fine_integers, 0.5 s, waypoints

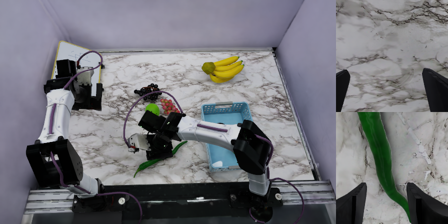R 175 63 69, -8 34 -94, 98 21 -1, 49. L 339 349 160, 43 -4 -90, -6 -100 2, 89. Camera -145 47 964, 49 -2 -87, -3 -100 0
17471,6270,6857,-17957,-22079,-3109,4863,33884,34879,15999,30329,-893,6897,8905

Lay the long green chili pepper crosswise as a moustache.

17001,6506,6322,-17574,-22625,-2823,4782,33229,35577,17257,30459,-410,7252,8920
